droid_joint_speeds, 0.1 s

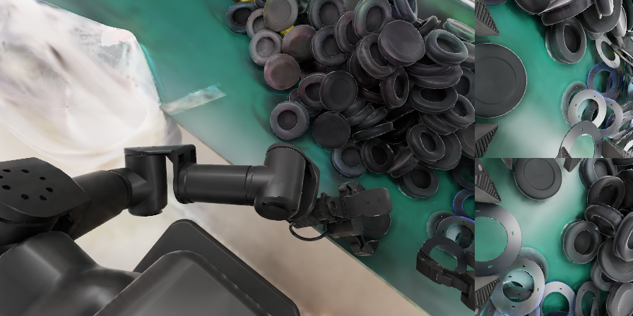R joints -4 -66 4 -123 -63 71 8, 424 -317 72, 36 25 -90, 59 -81 0, 94. L joints -28 10 -53 -103 46 62 27, 417 -170 15, 48 -49 -73, -71 -71 0, 108. Camera 149 25 793, 23 18 -96, 62 -78 0

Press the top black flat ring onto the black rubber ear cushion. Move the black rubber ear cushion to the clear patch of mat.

[0.01, 0.00, -0.01, 0.00, 0.00, -0.01, 0.00, 0.51, 0.00, 0.00, -0.01, 0.00, 0.01, -0.01, 0.01, 0.00]
